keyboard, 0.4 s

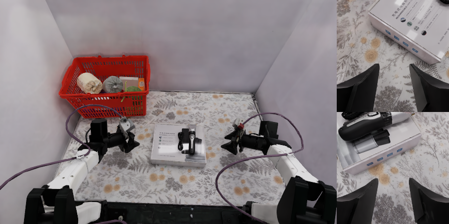R 287 730 394, -77 43 46, 51 1 86, 51. L -144 730 400, 75 43 50, 56 -1 -83, 50. Camera 858, 2 79 62, 100 -2 0

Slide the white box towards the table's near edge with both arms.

esc
